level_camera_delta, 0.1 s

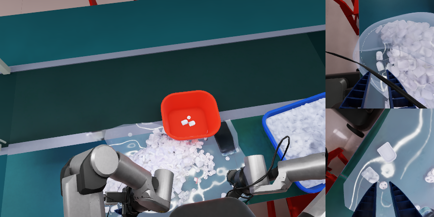R 314 1088 141, 0 100 0, -76 0 65, 25. L -175 1008 56, -63 77 -10, -8 7 99, 30. Camera 1102, 0 91 42, 100 0 0

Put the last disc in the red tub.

R499502500500499500501 L500500500500500500499
